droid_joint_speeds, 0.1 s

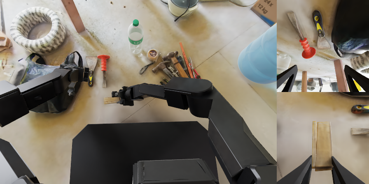R joints -45 1 109 -46 -43 22 3, 333 122 65, -4 67 -74, 100 4 -1, 34. L joints 53 -50 -96 83 -93 -26 22, 463 310 178, 45 -8 -89, 18 98 0, 87. Camera 156 42 951, 24 -4 -97, -4 -100 3

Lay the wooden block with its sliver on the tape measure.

[0.00, 0.00, 0.00, -0.01, -0.01, 0.00, 0.00, 0.70, 0.00, 0.00, 0.00, 0.00, 0.00, 0.00, 0.00, 0.12]
